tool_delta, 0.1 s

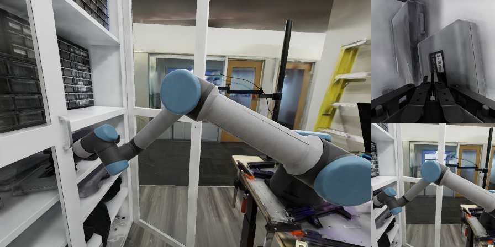R -537 320 519, -84 55 -3, 55 84 2, 1. Camera 371, 1 21 98, 100 -4 0

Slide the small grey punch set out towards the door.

R502507500499500501499
